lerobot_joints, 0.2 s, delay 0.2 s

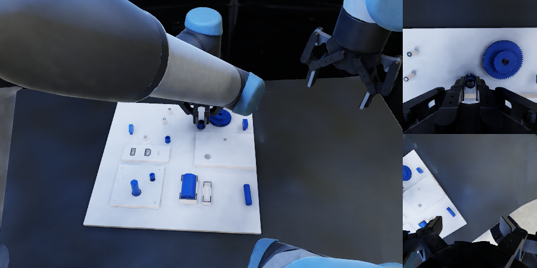R joints -204 -117 117 -90 -91 18, 326 -252 309, 0 -1 -100, -67 -74 1, 85. L joints -221 -60 102 -132 -90 -32, 542 -48 39, 0 0 -100, -15 -99 0, 14. Camera -101 42 717, 65 -9 -75, -12 -99 2
{"right_j1.pos": -204.0, "right_j2.pos": -117.3, "right_j3.pos": 116.9, "right_j4.pos": -89.8, "right_j5.pos": -90.5, "right_j6.pos": 18.3, "right_grip.pos": 100, "left_j1.pos": -221.2, "left_j2.pos": -60.2, "left_j3.pos": 101.8, "left_j4.pos": -131.7, "left_j5.pos": -90.3, "left_j6.pos": -32.4, "left_grip.pos": 17}

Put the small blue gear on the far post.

{"right_j1.pos": -204.0, "right_j2.pos": -117.3, "right_j3.pos": 116.9, "right_j4.pos": -89.8, "right_j5.pos": -90.5, "right_j6.pos": 18.3, "right_grip.pos": 100, "left_j1.pos": -221.2, "left_j2.pos": -60.9, "left_j3.pos": 101.5, "left_j4.pos": -130.7, "left_j5.pos": -90.3, "left_j6.pos": -32.4, "left_grip.pos": 1}
